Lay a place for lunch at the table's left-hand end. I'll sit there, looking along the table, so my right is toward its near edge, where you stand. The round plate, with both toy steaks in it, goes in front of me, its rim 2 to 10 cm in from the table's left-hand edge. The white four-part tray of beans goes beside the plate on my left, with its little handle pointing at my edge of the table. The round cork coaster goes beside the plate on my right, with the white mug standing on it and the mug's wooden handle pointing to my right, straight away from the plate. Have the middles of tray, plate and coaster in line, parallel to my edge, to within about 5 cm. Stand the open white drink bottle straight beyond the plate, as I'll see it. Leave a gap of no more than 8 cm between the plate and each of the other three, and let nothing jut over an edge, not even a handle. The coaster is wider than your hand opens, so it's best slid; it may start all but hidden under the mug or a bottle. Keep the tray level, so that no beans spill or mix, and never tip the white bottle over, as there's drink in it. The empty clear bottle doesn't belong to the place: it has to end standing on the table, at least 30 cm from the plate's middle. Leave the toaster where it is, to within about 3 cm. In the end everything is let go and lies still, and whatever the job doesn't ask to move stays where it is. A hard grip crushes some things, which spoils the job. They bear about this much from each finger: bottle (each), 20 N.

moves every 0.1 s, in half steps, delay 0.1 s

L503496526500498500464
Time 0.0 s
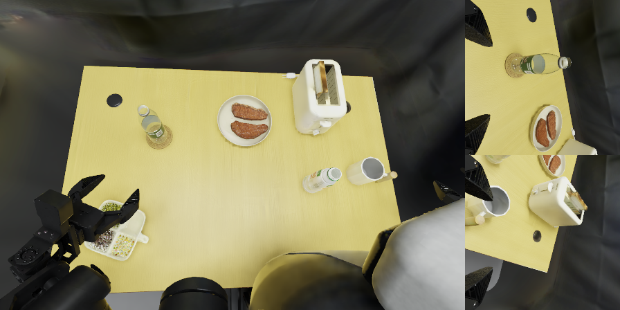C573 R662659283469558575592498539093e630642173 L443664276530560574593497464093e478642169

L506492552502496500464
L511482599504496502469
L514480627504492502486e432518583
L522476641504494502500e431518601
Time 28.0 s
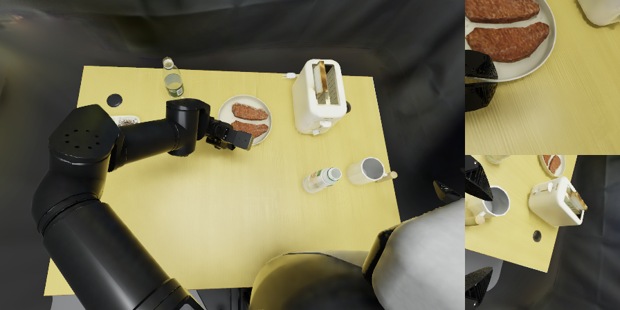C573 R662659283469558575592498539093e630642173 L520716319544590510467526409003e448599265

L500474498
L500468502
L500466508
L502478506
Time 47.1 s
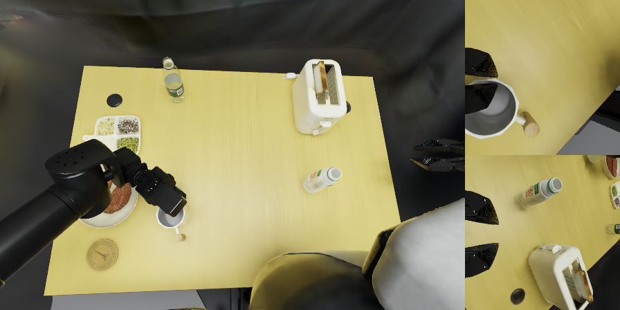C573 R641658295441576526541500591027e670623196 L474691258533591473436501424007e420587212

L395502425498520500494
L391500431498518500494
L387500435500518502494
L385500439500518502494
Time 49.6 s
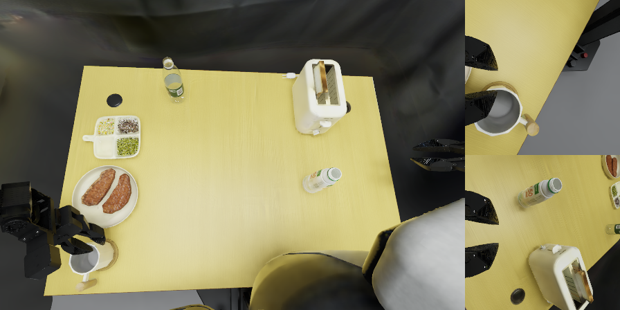C573 R641658295441576526541500591027e670623196 L423686233523590462415500448032e420586205

L610482537488492493526
L624486538488492491509
L630488538490492492500
L628488538490492492500
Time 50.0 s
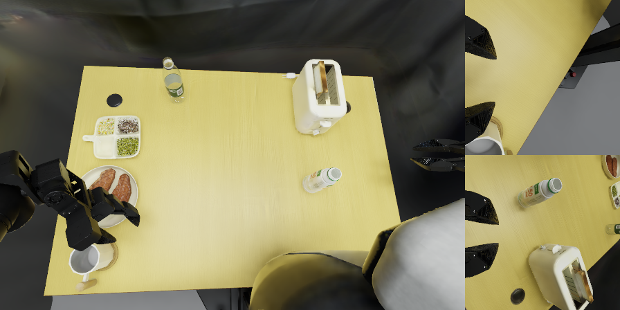C573 R641658295441576526541500591027e670623196 L445682242531586458420500440062e420586207

L630486540490492492500
L630486540490492492500
L630486540490492490500
L632486542490490490500
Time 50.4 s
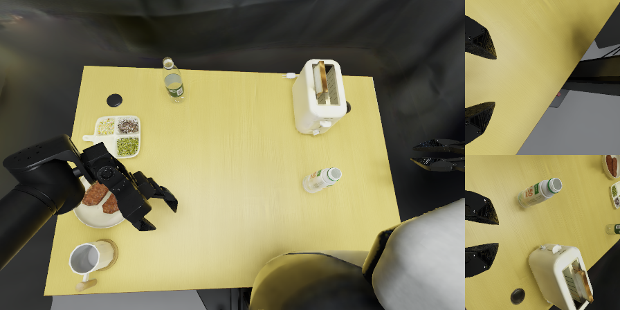C573 R641658295441576526541500591027e670623196 L471680250539580455425499433062e420587214

L630486540490490490500
L630486540490492490500
L628488540490492490500
L630486540492492490500
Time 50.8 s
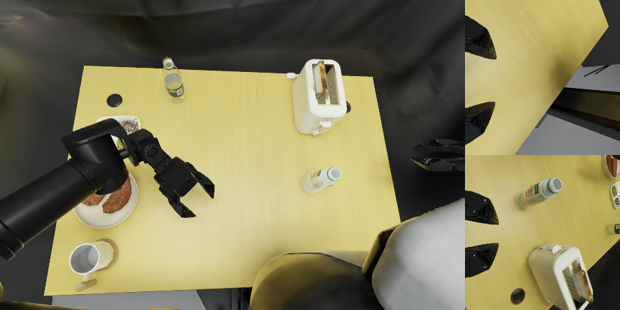C573 R641658295441576526541500591027e670623196 L498677259550573454432499427062e423589229

L630486540492490490500
L630486540492490490500
L628488540492490490500
L628488542494490490500
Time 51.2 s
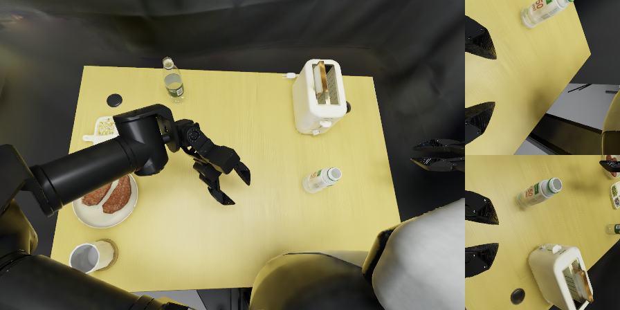C573 R641658295441576526541500591027e670623196 L524674268559566454439500420062e430592245

L628488540494490490500
L630486540492490490500
L630486540492490490500
L630488542495490488500
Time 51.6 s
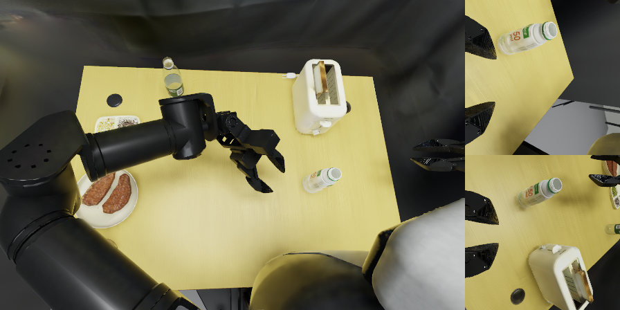C573 R641658295441576526541500591027e670623196 L550672276568559457447499415062e442596260

L626488540495490488500
L620488538494490490500
L593490530496492492500
L569492521498494494500
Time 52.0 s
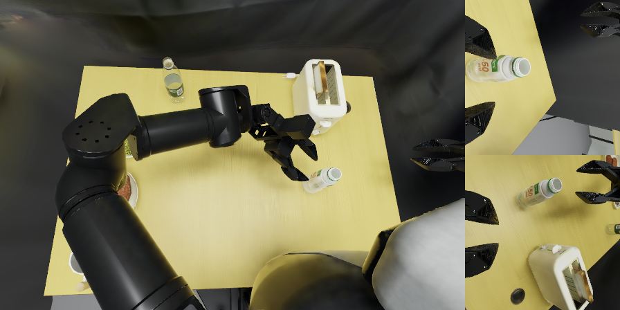C573 R641658295441576526541500591027e670623196 L575669284576552460454499411062e456601271

L534498512
L514496501
L502498502
hold
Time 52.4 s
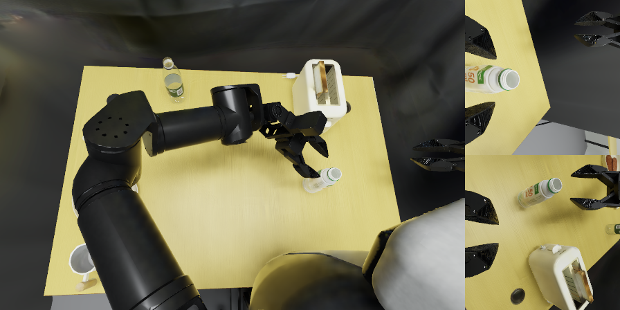C573 R641658295441576526541500591027e670623196 L581669286577550461456499410062e461603273

L518508493
L535516486
L545526476
L547530474
L537524478
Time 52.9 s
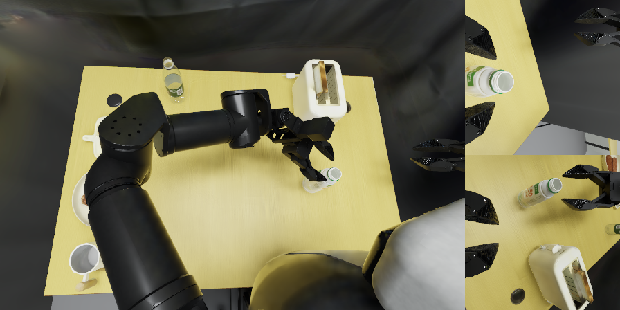C573 R641658295441576526541500591027e670623196 L587672284578550462456500410062e465605274

L525516483
L512510493502500500494
L506506494500500500494
L502502496500500500488
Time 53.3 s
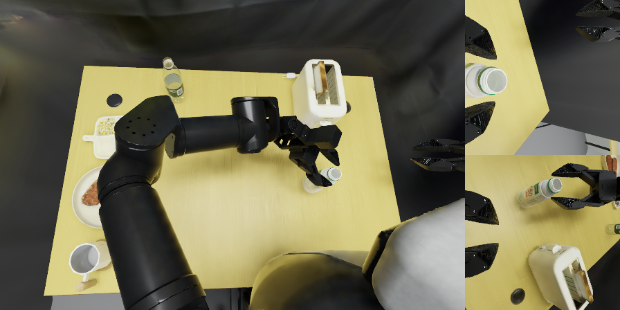C573 R641658295441576526541500591027e670623196 L592675282578550462456500410059e468607275

L502502498500500500488
L502502498500502500488
L502502498500502500488
L500500498500500500488
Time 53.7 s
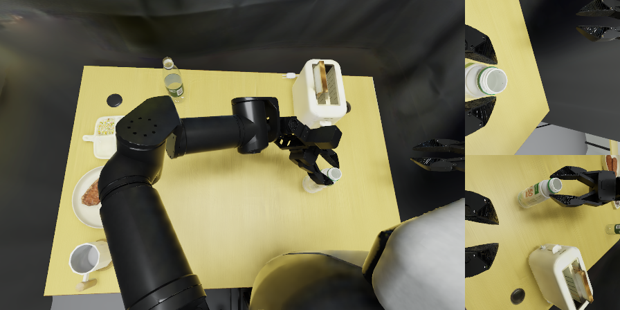C573 R641658295441576526541500591027e670623196 L592675281578550462456500410045e469607275

L500500500500500500488
L500500500500500500488
L498500502500500500488
L500486502500500500494
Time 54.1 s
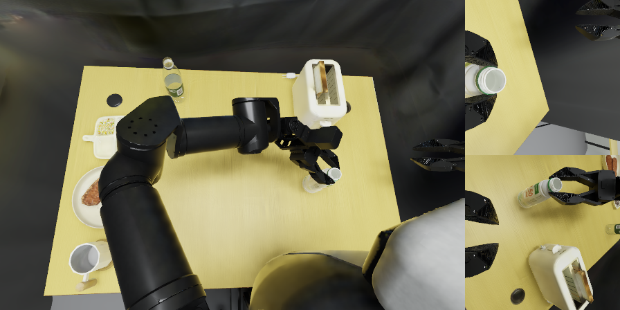C573 R641658295441576526541500591027e670623196 L592675281578550462456500410037e469607275

L500472502500500500494
L500464502500500500494
L500464502500500500504
L500478500
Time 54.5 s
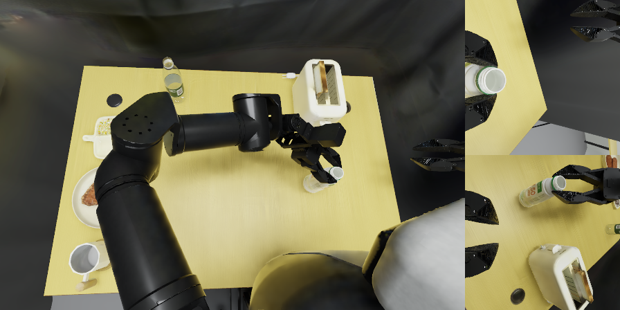C573 R641658295441576526541500591027e670623196 L592671281577550461456499410037e468605276

L502488500
hold
hold
hold
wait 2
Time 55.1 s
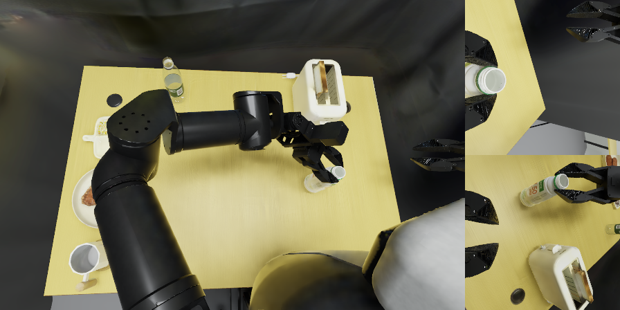C573 R641658295441576526541500591027e670623196 L592669281577550461456499410037e467604276

hold
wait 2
L480500499
L460500498
L426504495502498500500
